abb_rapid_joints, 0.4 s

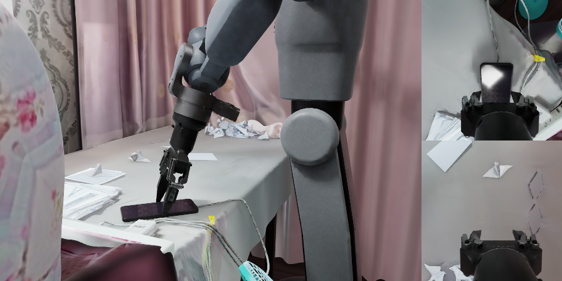R joints 43 42 -95 88 37 -37 -55, 484 -266 95, -3 6 -100, 98 -17 -4, 71. L joints -25 12 99 -129 54 3 54, 234 438 14, 24 22 -94, -67 74 0, 70. Camera -148 1044 294, 40 -89 -20, -91 -41 0
T_ROB_R: MoveAbsJ [42.9,42.0,-94.9,87.8,36.8,-36.8,-55.4], vmax, fine, tool0;
T_ROB_R: g_MoveTo 70.9;
T_ROB_L: MoveAbsJ [-24.5,12.2,99.5,-129.1,54.0,2.9,53.9], vmax, fine, tool0;
T_ROB_L: g_MoveTo 69.9;

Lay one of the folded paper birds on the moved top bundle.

T_ROB_R: MoveAbsJ [44.4,32.9,-97.7,89.0,35.2,-40.0,-53.0], vmax, fine, tool0;
T_ROB_R: g_MoveTo 72.4;
T_ROB_L: MoveAbsJ [-26.9,19.0,92.0,-134.1,51.0,-5.1,59.8], vmax, fine, tool0;
T_ROB_L: g_MoveTo 58.2;
